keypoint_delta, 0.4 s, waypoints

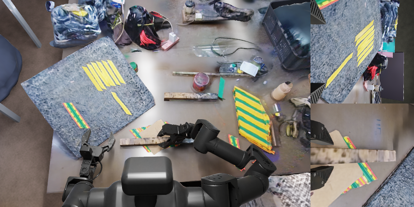R 29 1246 346, -57 82 -2, -4 0 100, 45. L -282 1163 383, 9 28 96, 100 0 -10, 108. Camera 1301, 0 91 42, 100 0 0

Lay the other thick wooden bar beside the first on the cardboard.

R548463544503502488503502511
